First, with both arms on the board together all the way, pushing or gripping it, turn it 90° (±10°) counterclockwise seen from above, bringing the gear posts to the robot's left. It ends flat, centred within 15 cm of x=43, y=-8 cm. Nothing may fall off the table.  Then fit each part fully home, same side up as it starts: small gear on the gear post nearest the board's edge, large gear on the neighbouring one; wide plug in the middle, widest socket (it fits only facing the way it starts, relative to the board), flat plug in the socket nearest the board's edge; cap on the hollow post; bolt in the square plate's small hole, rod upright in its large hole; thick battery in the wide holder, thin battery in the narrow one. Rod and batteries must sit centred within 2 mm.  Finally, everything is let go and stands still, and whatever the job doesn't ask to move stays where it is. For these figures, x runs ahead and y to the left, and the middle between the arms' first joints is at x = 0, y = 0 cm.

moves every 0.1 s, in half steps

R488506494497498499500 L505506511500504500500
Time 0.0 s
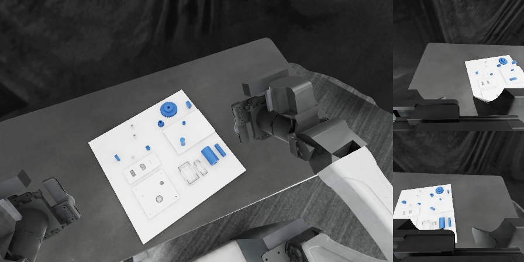C565 R534641320468569565590501543074 L422638267468568566590500544074

R479512488 L511512523497506499500
R456526477491496495500 L520526546496512497491
R441538469488494494500 L530540568492518497491
R441546471486496494500 L528548573491518495500
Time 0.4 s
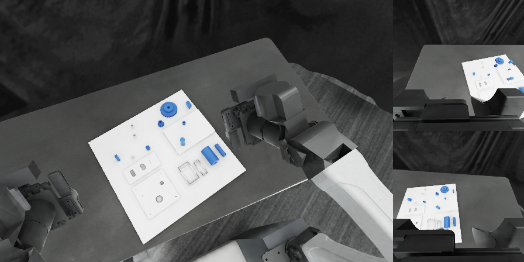C565 R526642316465570562588501548074 L425639273472568567592500539064

R444558471482498491494 L530552576489518496496
R445562473481500489494 L530548576492518497492
R438564468480500487500 L534546584493520499500
R456552477484502490500 L525538566495516498500
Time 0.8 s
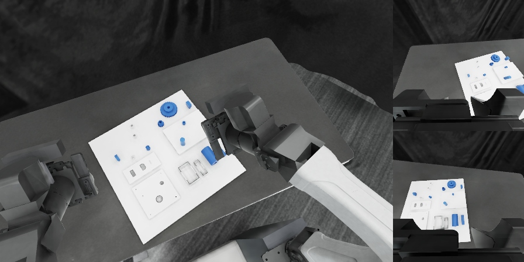C565 R516649311465576555585501552068 L429645284479571567595500531059

R456548477486502489500 L527542565493518499491
R453546476486502489500 L529546568492520497491
R441554469485500487500 L537550582492524497500
R454550469486498489500 L533548564492520497500
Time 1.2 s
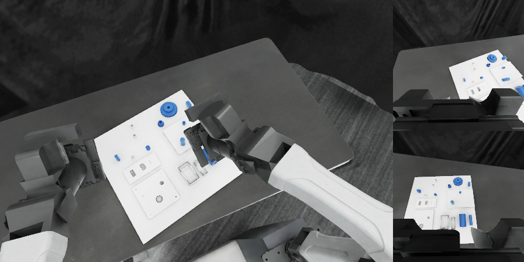C565 R507653307466579551584501555068 L433650294484573567597500523051

R459552471485500487495 L536552560490520498492
R459552475485502487495 L535552563490520498492
R446558471484500485500 L540556578489524496500
R460556468484500485500 L535554559489520496500
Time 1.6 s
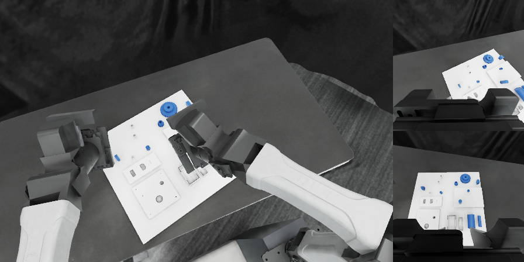C565 R498658304467582546582501557063 L437654305490574567599500515044

R471560476487500486500 L536558556488520497492
R480562487489502487500 L537560558488522497492
R474568492489502487500 L543564570488524497500
R477558493491500491500 L539564548485520496500
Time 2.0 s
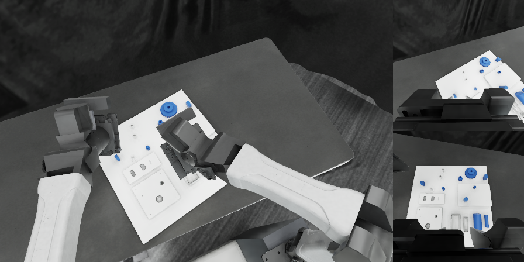C565 R494665301470586542582500557062 L441658316495574567600501507036

R477558502495500494500 L536578538483518497500
R481556511 L532582534483518497500
R480564514 L531584536483516497500
R488560508496502495500 L527576523483514497500
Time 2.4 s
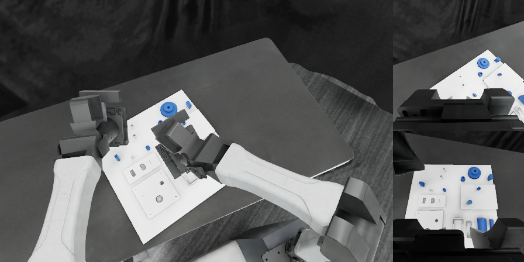C565 R490670303469585542582501558062 L443664323499576565600501501036

R497554504495502494500 L523576511485510496495
R504550500495502494500 L518572505488508497495
R507550497494502492500 L517570507488508499500
R508554494493502490500 L516572510490508498500
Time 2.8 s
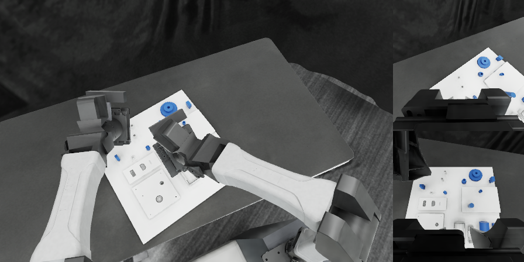C565 R488671305468584544582502558062 L444668325500577564600501499031

R512556492492502488500 L517572507490506498500
R514554493492502488500 L517564507490506498500
R516550492492502488500 L516560506492506497500
R517548490493502490500 L515562504490506498500
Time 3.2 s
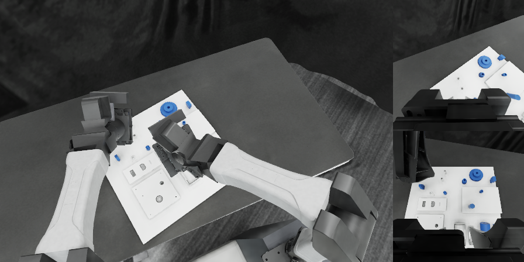C565 R488672305468584544582502558062 L445671327500577564600501498031

R517548490493502490500 L513564505490506498500
R517548490492502488500 L514564502490506498500
R517544490492502488500 L515558499490504498500
R515540490493502490500 L514550498490504498500
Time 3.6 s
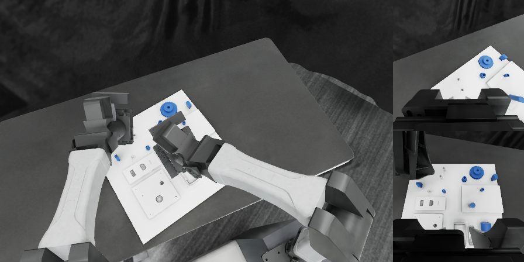C565 R488675304470586542582501558062 L445674327500577564600501498031

R514528491495502494500 L516548497490504498500
R507512497 L513550496489504496500
L513548496489504496500
R498496501 L513544494490504498500
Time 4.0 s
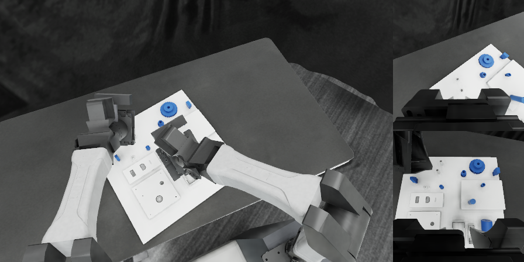C565 R490678303472587541582500557062 L445677328501578562600500497031

R498496501 L508528494495504498500
R498496501 L506508495
R499496503 L503502496
R498496501 L500502496
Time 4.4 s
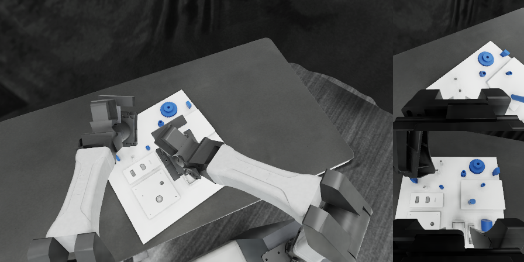C565 R490678303472587541582500557062 L447679328503579561600500496031

L497502495
R498496501 L497502495
L498500496
L497494499
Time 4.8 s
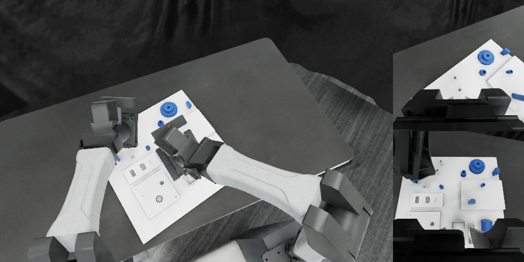C565 R490678303472587541582500557062 L447681327503580560600499496031

L498492501
L498492501
L498492501
L498492501
L498492501
L498494501
L498494501
L497494499
L498494501
L498494501
L500494500
R497502504 L499498503
R495506504 L501502506
R492516511 L503510512
R489528514 L504520518
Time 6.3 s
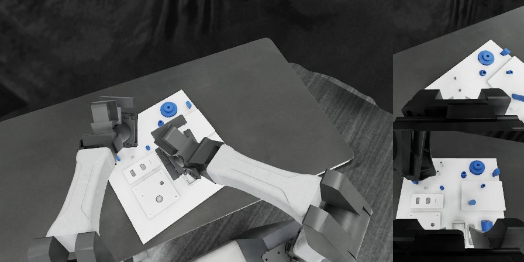C565 R489678304471586541582500557062 L447680327503579561600500496031

R491538513 L503528521
R494544512 L505534524
R498540510 L505540524
R503534505 L506542522
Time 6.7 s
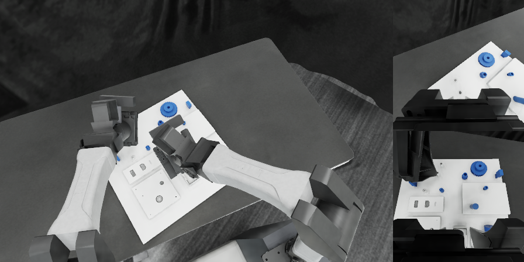C565 R487681306470586542582501557062 L447681329503578562600500496031

R507536501 L505542520
R510540497497500495500 L505540520
R513546496497500493500 L507540523
R514544493496500491500 L506536522
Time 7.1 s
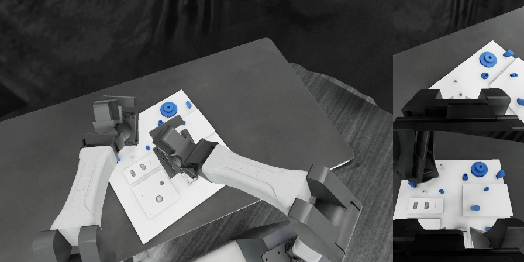C565 R486682306469585543582501557062 L446683330503579562600500496031

R513542494496500491500 L507536519
R513538496497500493500 L507534519
R513534494497500493500 L508532516
R514532493495498494500 L508532516
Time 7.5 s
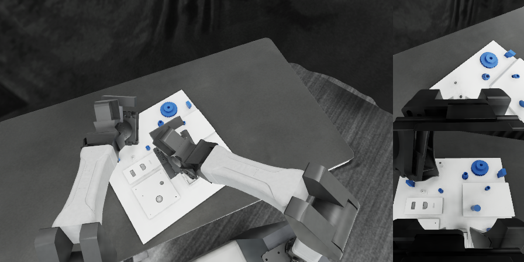C565 R486684307470585543583501556062 L446684331503578562600500495031

R514530493495498494500 L509530514
R514530493495498494500 L508530512
R514530493495500494500 L506532513
R513526494495500494500 L506532513
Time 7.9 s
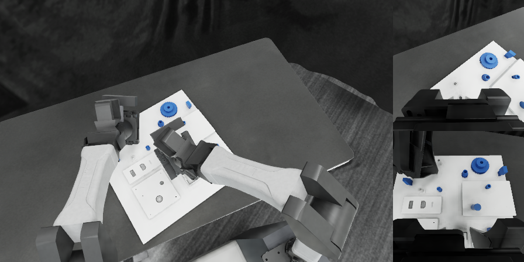C565 R487686306471586542583500556062 L447685332503578562600500495031

R509518496497498495500 L506528508
R503506496 L503518501
hold
L496494502
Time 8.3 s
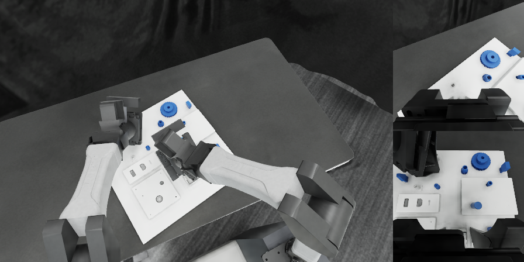C565 R488688306472587541582499557062 L448688332504579561600499495031

L498496501
hold
hold
hold
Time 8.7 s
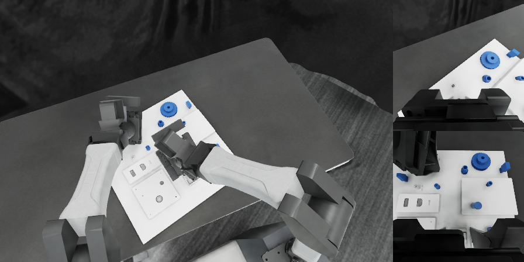C565 R488688306472587541582499557062 L448688333504579561600499495031

R497498499500500500481 L497500499500500500481
R500498500500500500481 L497500499500500500481
R500498500500500500492 L499500498500500500491
R498498501499500503505 L499500498500502500505
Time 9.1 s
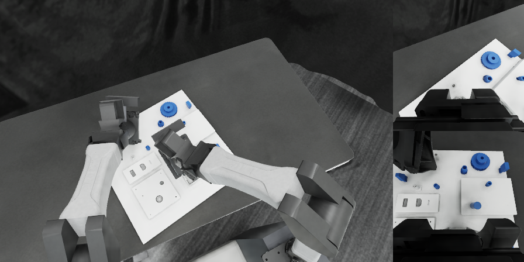C565 R489688306473587542582498557043 L448688333503579561600500496013

hold
hold
hold
hold
hold
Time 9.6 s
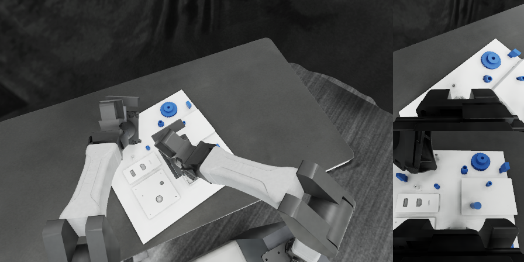C565 R488688306473587541582499557041 L448688333503579561600500496011

R497498499500500500494 L501500497500500500494
R500498500500502500494 L501500497500500500494
hold
hold
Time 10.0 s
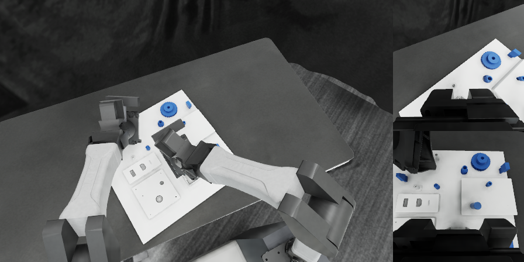C565 R489688306473587541582499557037 L447688333503579561600500496005

hold
L501500497500502500506
R500498500500502500491 L501500497500500500490
R500498500500502500491
R500498500500502500491
hold
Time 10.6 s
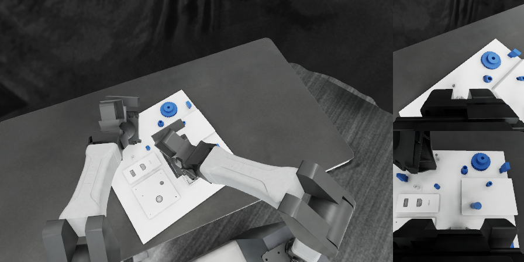C565 R488688306472587541582499557036 L447688333503579561600500496005

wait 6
R500494500 L500494500
R498490501 L500486500
R500482500 L500478500
R500476500 L500470500
R500468500 L500462500
R500460500 L500452500
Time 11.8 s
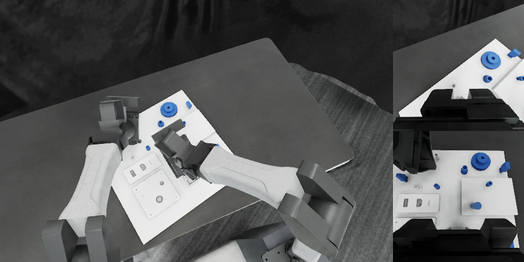C565 R489688305473587541582499557036 L448688332503579561600499495005

R498454501 L498444501
R495446504 L496436506
R494446510506498504490 L496436511
R493448512507500505490 L497434517508500503495
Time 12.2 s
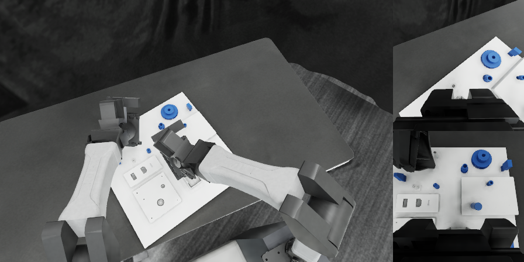C565 R489687303475590537582500557035 L448688330504582557600499495005

R491452518510500506490 L495438522511500504495
R490454520511500508504 L494440525512498503495
R487456524512500507500 L493444528514498502495
R487458524512500507490 L494446529514498502495
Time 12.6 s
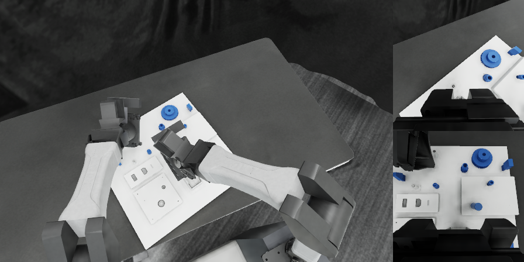C565 R490687303475590536582499557035 L449688329504583556600499494005

R487462524512500507490 L494450529514498502495
R487464524513500509490 L494452529514498502495
R487464524513500509490 L494452529514498502495
R487464524512500507490 L494452529514498502495
R487464524512500507490 L495452531514498502495
R487464524512500507490 L497452530514498502495
R487464524512500507490 L496452529514498502495
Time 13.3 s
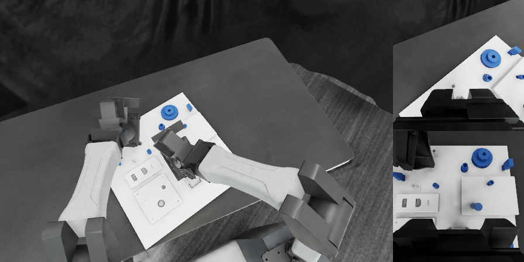C565 R490687303475590536582500557035 L449687329504583555600499494005

R486464522512500507490 L494456529514498502495
R488466521512500507490 L494460529514498502495
R489470519510500506490 L499468525513500500494
R493476512507500505490 L500478518511500499494
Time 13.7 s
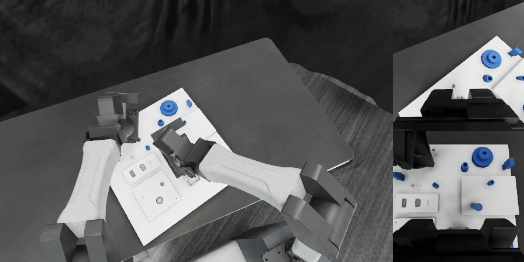C565 R489685305475589539583499556035 L448684331503581558600500494005

R493482508504498505490 L501488511507500501494
R494484505504498505490 L500490509506500499494
R494484505504498505490 L500490509506500499494
R495484504504496505490 L498490505506498499494
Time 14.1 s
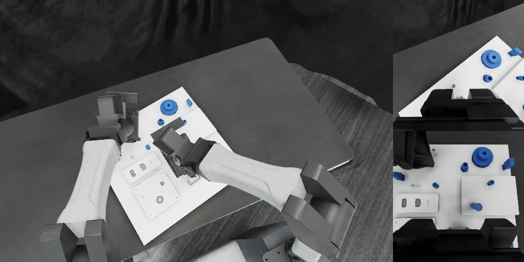C565 R489685305475588540583498556035 L448683332504581559600500495005

R495486504504494505490 L499492503504496500494
R497488504503490505504 L497494495504492500494
R498494501500486504500 L496496487503488501495
R502498499500480504500 L494498474503482501495
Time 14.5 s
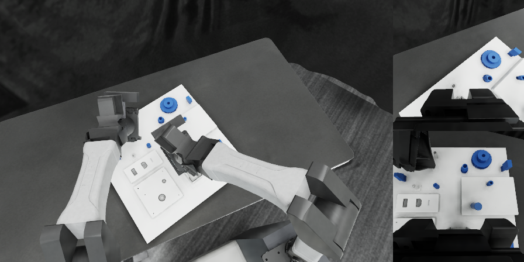C565 R490683307474587541581496559036 L449682332503579561600498497005

R503502496498474505490 L492500464499476503495
R507504497496468506490 L490504452497468504495
R510508497496464506490 L488506443496462502495
R512512501496456506490 L488508435497456504495
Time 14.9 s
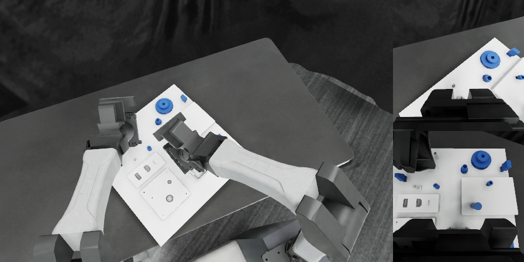C565 R493681308469588536572497570036 L448682327495579562599498511005

R510514502498452505490 L488508428497450504495
R509514505498448505490 L489508423495446504495
R508514507499444507490 L492508419495442503495
R508516507498444505490 L497508415495440503495
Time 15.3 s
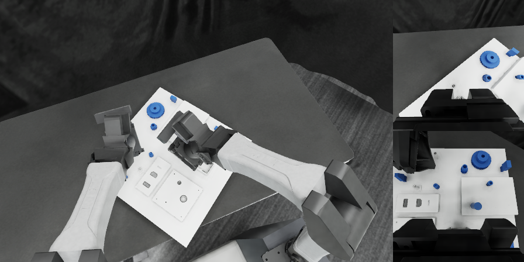C565 R497681310461588527554497584036 L448681318481578559594498533005

R507516505498442505490 L503510410495440503495
R505518502497442504490 L508512405494440501495
R504518500495440504490 L513514403494438501495
R500516500495440503490 L516512399492438502495
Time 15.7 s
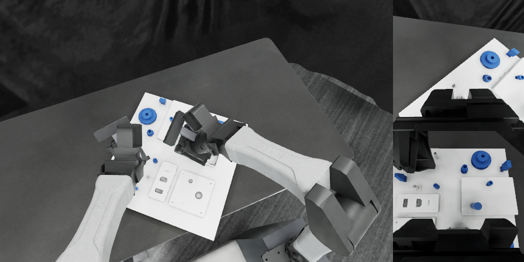C565 R500681313456588519531496595035 L451681309467578554583496556005

R496516497493438503490 L516512395492436502495
R488520497493436503490 L515512393490436503495
R481528493489434505490 L515518388487436502495
R477536489487434504490 L520524384484436503495
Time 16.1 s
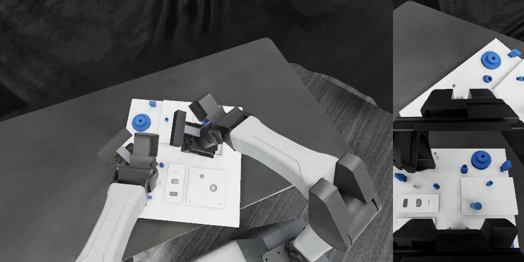C565 R503678316454588511507492599035 L456680301456577545565493576005

R476542483482432504490 L524528380484436503495
R475544476481434502490 L529526380482438504495
R473542475479436503490 L531522381482440504495
R472542474480442505490 L527516389481446507495
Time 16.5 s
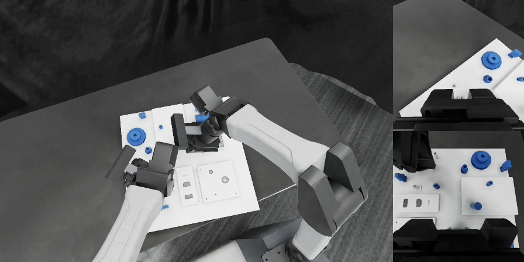C565 R504678318456590497479492597035 L463682290448580531541491591005

R469540473478446506490 L524512397482450509495
R469540473479454508490 L521508410482456509495
R469540473479458508490 L520510422482462509495
R474546473478466506490 L514516433483468510495
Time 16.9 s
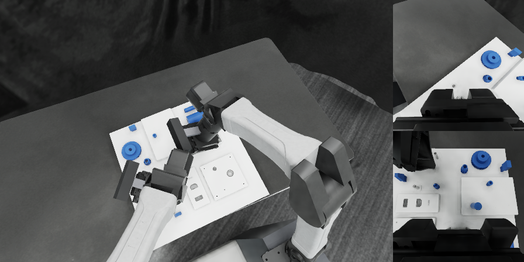C565 R503677318458590488458492591035 L469680282444581520522491597005

R475552472478472504490 L512522441481474511495
R479560470477480502490 L504528449481480511495
R480562468475484503490 L499530452479486512495
R480564468475490503490 L494534456478490510495
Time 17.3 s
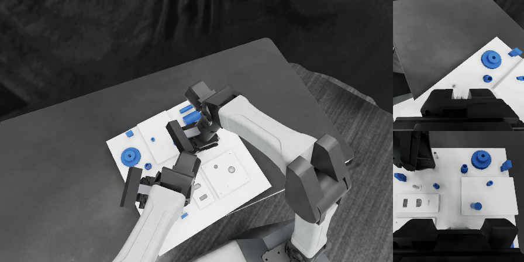C565 R502678319459590485451492587035 L471681280443581515513491599005

R481566469475492503490 L490536460479494512495
R483570468475494503490 L489538463479496512495
R481572469475496503490 L487540464479498512495
R481574469476496505490 L487542464479498512495
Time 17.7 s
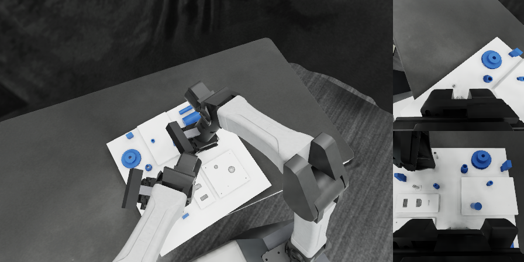C565 R502680319459590484449492586035 L472683280443581514511491599005

R482576467476496505490 L487544464479498512495
R482574467476496505490 L487542464481500511495
R482574467476496505490 L486542462481500511495
R483572464475496503490 L486540462479500512495
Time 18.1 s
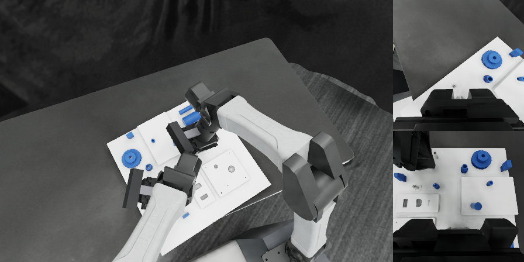C565 R502680319459590485449492586035 L472683280443581514511491599005

R483570464475498503490 L485538460479500512495
R483570464475498503490 L485538460479500512495
R484570463475498503490 L484538459479500512495
R486564467475498503490 L485534460481500511495
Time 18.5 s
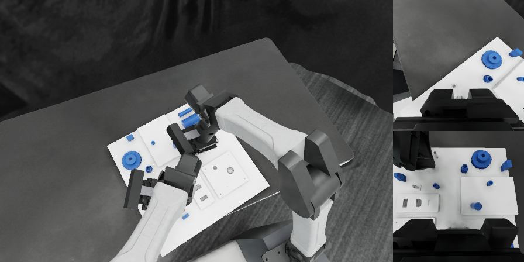C565 R501685318459589481449495586035 L471686279442581511510493599005

R488546470479500503490 L488522466483502510495
R490522480488500503504 L490512474488502508494
R490510485491498504500 L489504481490502507494
R490510485491498504490 L490506483492502506494
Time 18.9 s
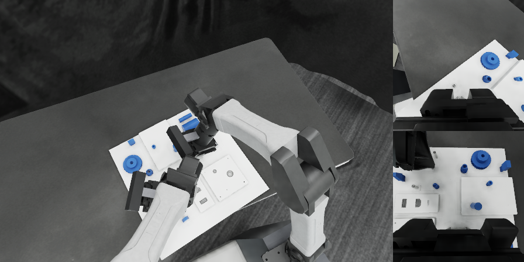C565 R501688317459589478449498586036 L471688278441580510510495599006

R492510484491498504490 L490504483492502506494
R492510484493498503490 L490504485491500504494
R492510484493498503490 L490504485491500504494
R493510486493498503490 L492504484491500504494
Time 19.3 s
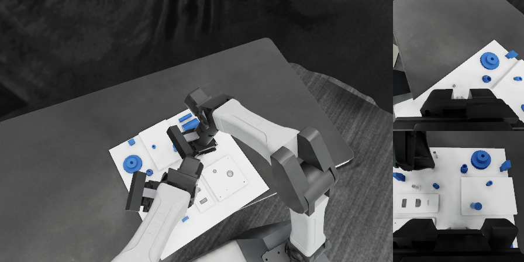C565 R501688317459589478449498586036 L471688278441580511511495599006

R493510486493500503490 L492504484491500504494
R493510486493500503490 L490504485490500503494
R493510486493498503490 L492504484492500502494
R493510486493498503490 L492504484492500502494
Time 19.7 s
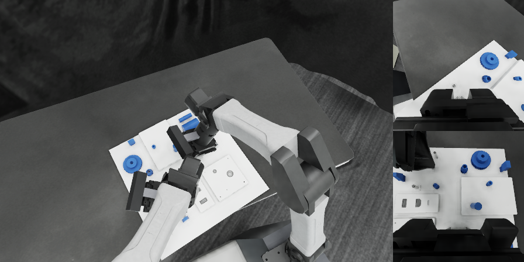C565 R501688317459589478449498586036 L471688278440579511511495599006

R491510486493498503514 L495504485492500502514
R493510486493500503507 L495504485492500502508
R495506489494500501522 L497502488492500502524
R524512495496502487511 L506500504499500498510
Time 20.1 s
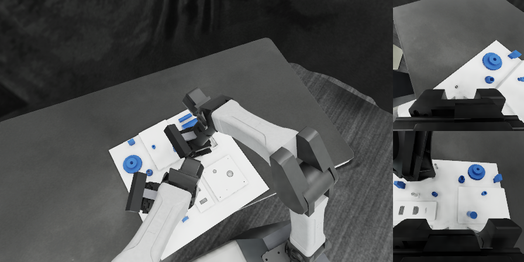C565 R495686316450583475448494585054 L470688275438578507511500599027

R541512502497504479514 L508496507498500496510
R546510509498504477500 L514492524505500496500
R550510511499504476500 L516490523504500494500
R548508512499504476500 L517490525505500493500
